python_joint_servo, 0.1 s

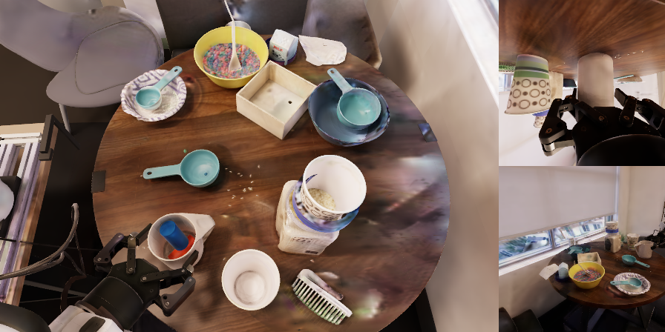R joints -2 19 -43 -115 75 91 -132, 557 -187 76, 49 76 -41, -84 55 1, 87. Camera 669 -330 619, 4 45 -89, 100 -6 1
arm.servo_j([-0.043, 0.340, -0.750, -2.010, 1.304, 1.584, -2.303])
arm.gripper.move(0.087)

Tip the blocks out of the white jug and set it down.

arm.servo_j([-0.028, 0.348, -0.740, -2.026, 1.322, 1.625, -2.314])
